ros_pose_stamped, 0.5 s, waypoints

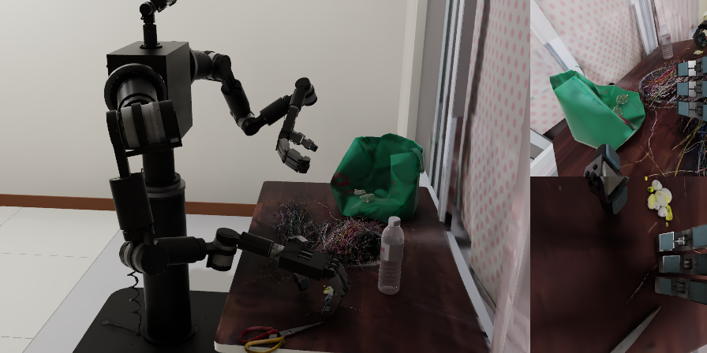R 446 -285 16, -17 9 -98, -66 73 19, 70, tips -111 -55 137, -125 -131 130, -103 -152 124, -77 -171 126. L 420 439 211, 93 -1 -36, -2 -100 -1, 114, tips -112 41 144, -162 175 129, -137 198 129, -109 215 122. Camera 463 -1776 913, -9 93 -34, 99 10 0
right_pose: {position: {x: 0.4462, y: -0.2847, z: 0.0157}, orientation: {x: 0.359, y: -0.928, z: -0.076, w: 0.064}}
right_gripper: {position: 0.0702}
right_thumb: {thumb_x: -0.1108, thumb_y: -0.0551, thumb_z: 0.1375}
right_index: {index_x: -0.1252, index_y: -0.1308, index_z: 0.1305}
right_middle: {middle_x: -0.1029, middle_y: -0.1523, middle_z: 0.1239}
right_ring: {ring_x: -0.0772, ring_y: -0.1710, ring_z: 0.1260}
left_pose: {position: {x: 0.4202, y: 0.4389, z: 0.2105}, orientation: {x: 0.823, y: -0.009, z: 0.568, w: 0.002}}
left_gripper: {position: 0.1140}
left_thumb: {thumb_x: -0.1117, thumb_y: 0.0414, thumb_z: 0.1440}
left_index: {index_x: -0.1615, index_y: 0.1751, index_z: 0.1295}
left_middle: {middle_x: -0.1368, middle_y: 0.1977, middle_z: 0.1290}
left_ring: {ring_x: -0.1089, ring_y: 0.2151, ring_z: 0.1216}

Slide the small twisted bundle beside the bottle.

right_pose: {position: {x: 0.5386, y: -0.2846, z: 0.0164}, orientation: {x: 0.360, y: -0.927, z: -0.082, w: 0.062}}
right_gripper: {position: 0.0694}
right_thumb: {thumb_x: -0.1107, thumb_y: -0.0551, thumb_z: 0.1375}
right_index: {index_x: -0.1254, index_y: -0.1312, index_z: 0.1311}
right_middle: {middle_x: -0.1028, middle_y: -0.1522, middle_z: 0.1240}
right_ring: {ring_x: -0.0773, ring_y: -0.1710, ring_z: 0.1256}
left_pose: {position: {x: 0.4201, y: 0.4387, z: 0.2105}, orientation: {x: 0.823, y: -0.008, z: 0.568, w: 0.002}}
left_ring: {ring_x: -0.1087, ring_y: 0.2148, ring_z: 0.1217}
